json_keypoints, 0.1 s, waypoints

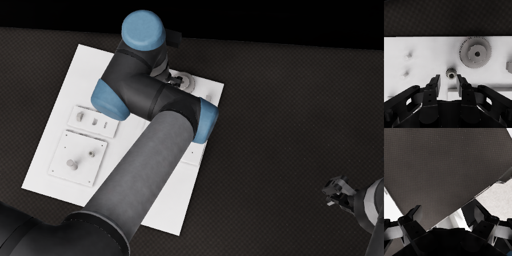R 328 -247 310, -1 -1 -100, -64 -77 1, 85. L 646 121 59, 1 0 -100, -25 -97 0, 28. Camera 239 20 1111, 28 1 -96, 4 -100 0
{"right": {"points": [329.5, -246.3, 430.4, 361.5, -206.9, 309.7, 294.7, -287.8, 311.2]}, "left": {"points": [644.8, 120.9, 178.9, 639.7, 97.7, 58.9, 651.8, 144.0, 59.0]}}

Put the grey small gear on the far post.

{"right": {"points": [329.5, -246.3, 430.4, 361.5, -206.9, 309.6, 294.7, -287.9, 311.2]}, "left": {"points": [644.0, 114.4, 175.8, 639.6, 91.1, 55.8, 651.7, 137.5, 55.9]}}
